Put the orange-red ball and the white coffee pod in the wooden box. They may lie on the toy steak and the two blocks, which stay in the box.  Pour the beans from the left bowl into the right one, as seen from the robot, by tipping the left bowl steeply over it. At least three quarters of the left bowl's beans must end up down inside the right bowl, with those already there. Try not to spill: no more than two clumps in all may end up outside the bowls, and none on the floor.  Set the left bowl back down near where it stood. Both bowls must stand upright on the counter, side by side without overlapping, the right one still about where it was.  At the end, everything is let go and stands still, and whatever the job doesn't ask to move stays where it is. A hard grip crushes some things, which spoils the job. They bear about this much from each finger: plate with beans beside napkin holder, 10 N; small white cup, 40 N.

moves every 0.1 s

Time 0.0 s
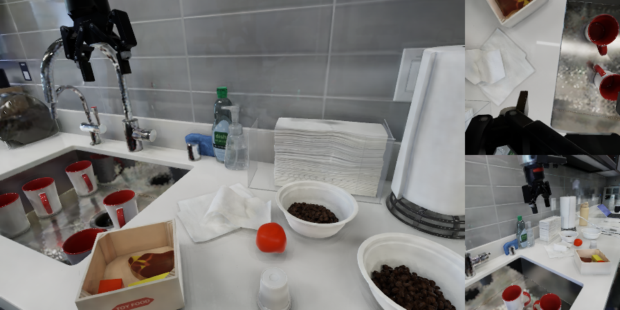C524 R441517381510598484406515531087e414423275

R516511486499505502481
R532523471499509504481
R548534457498514505483
R557540448499516507493
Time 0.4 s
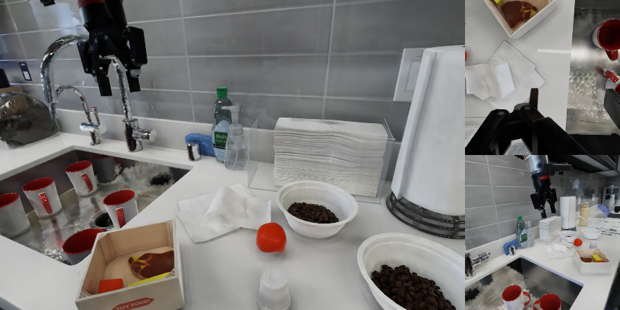C524 R450524373506598480409514540068e416423275

R558541445500516507500
R556540444500516507500
R554539445500516507500
R553539446500516507500
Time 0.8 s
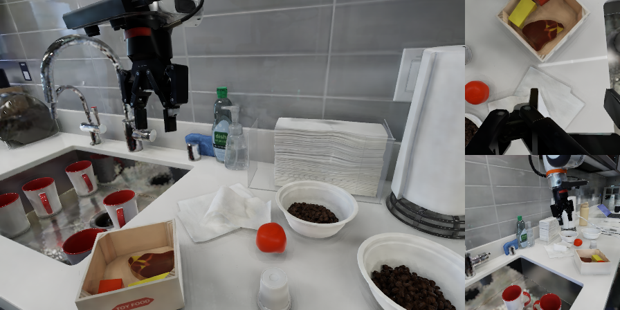C524 R468537356495597477417509555068e419423275

R554540448500516507500
R556542449500516507500
R558544450499516507500
R559545450498516507500
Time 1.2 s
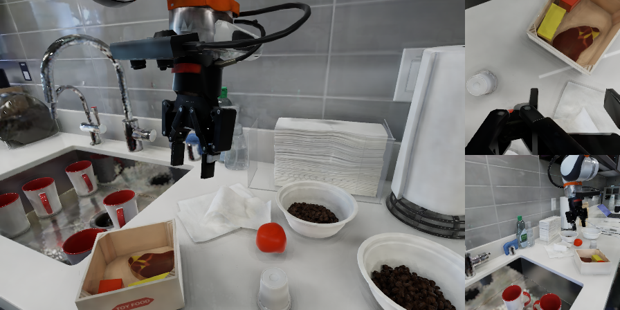C524 R485549339484596478428504569068e425423278

R560545450498516507500
R561545452498516507500
R562547455498516507500
R561549458498515507500
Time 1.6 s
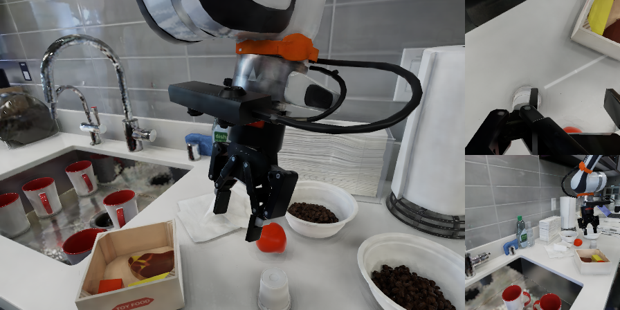C524 R501562321474594479441501581068e437425286

R549551471498511505500
R536551483499507504500
R522537496499503502500
R513521503
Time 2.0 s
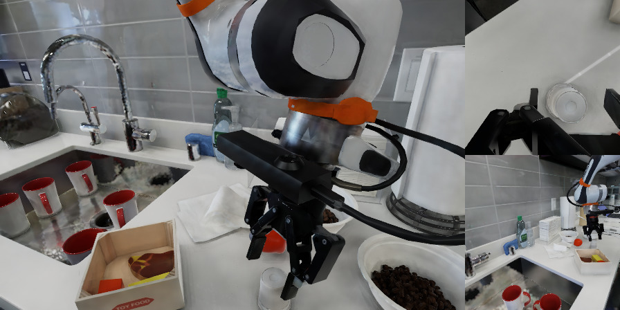C524 R510575314468592479448501585068e450431294

R509507506
R507499507
R506497507
R504497506
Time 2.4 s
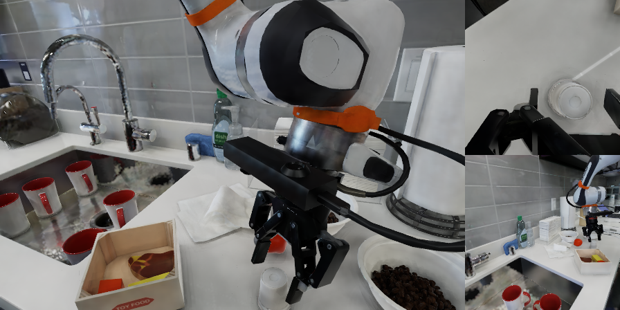C524 R512577314468593479448502585068e452432296

R503498505
R501499503
hold
hold
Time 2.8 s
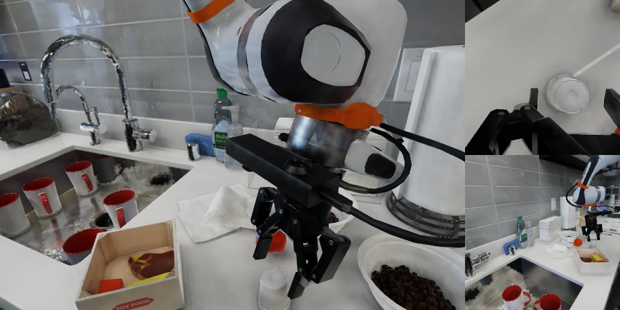C524 R512576316469593480448501585068e452432297

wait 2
R498507499
R498515499
R497522499
R497527499
R498522499
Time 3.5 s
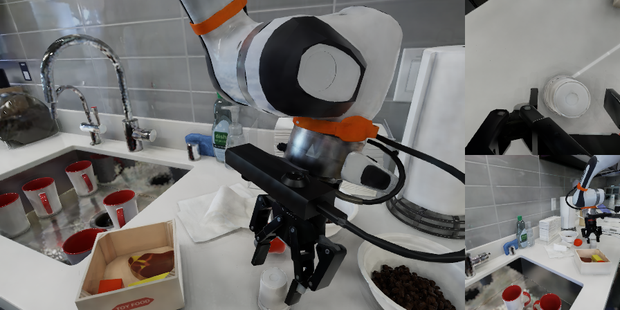C524 R511581316468593480448500585068e453434298

R499515498
R500508498
R501504499
R501502499
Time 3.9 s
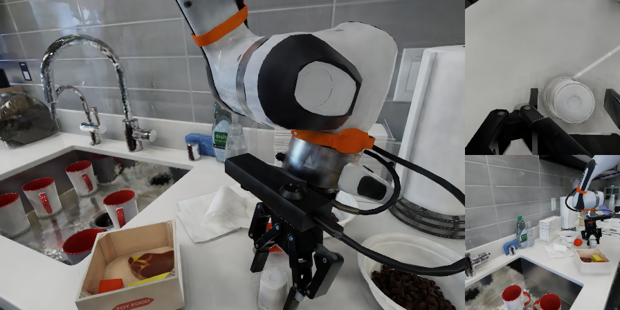C524 R511583316468592480448501585068e455435300

R501502499
R500502499501501500460
R499501499501500500460
R498501499500500500460
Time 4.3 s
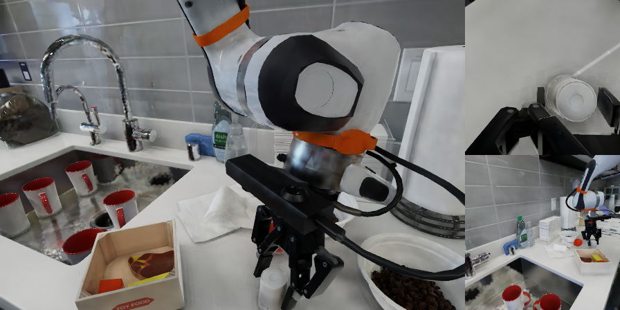C524 R512583316468593481448500585051e455435299

R498501499500500500460
R499500500500500500460
R499500500500500500463
R500500500500500500466
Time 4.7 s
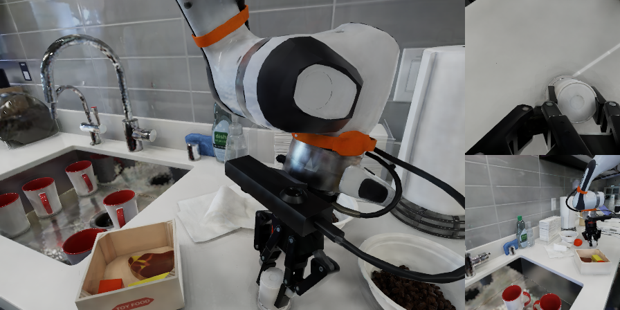C524 R511584315468593481448500585034e455435299

R500500500500500500466
R500500500500500500466
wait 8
R500488500
R500475500
R495454501
R490434501499501501490
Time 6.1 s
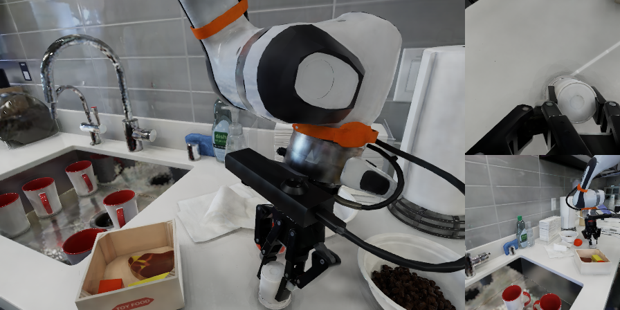C524 R511579316468593482448499585034e452433297

R467433504499505501490
R445440508498509500490
R423460511498512500490
R410477512497513500490
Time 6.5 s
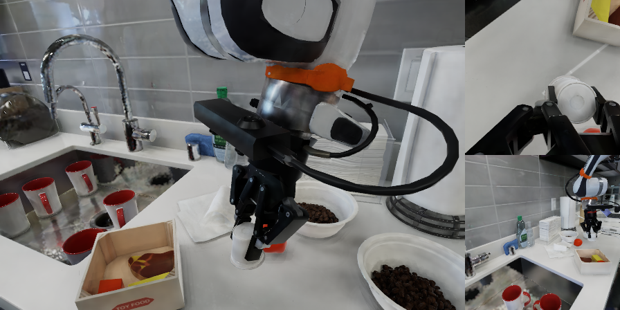C524 R499565320466593485455498589034e440426288

R405487512497513500490
R405492514498514500490
R411494515500515499490
R417494515500515498490
